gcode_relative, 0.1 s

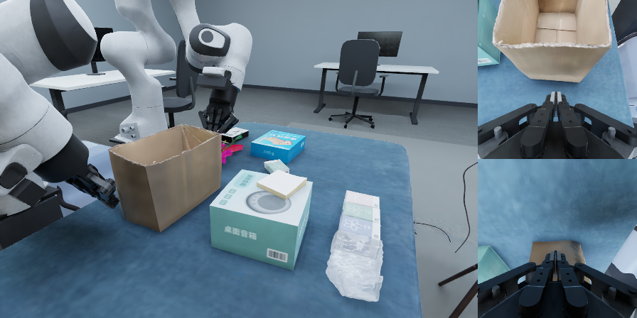R 348 -236 99, 2 50 -87, -100 5 1, 1. L 364 108 107, -3 -50 -86, -100 5 0, 1. Camera 751 -520 373, -40 82 -41, 90 44 1

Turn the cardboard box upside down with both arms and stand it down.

T1 G91 G1 X0.0 Y0.0 Z0.0 A0.0 B0.0 C0.0 S0.0
T2 G91 G1 X0.0 Y0.0 Z0.0 A0.0 B0.0 C0.0 S0.0
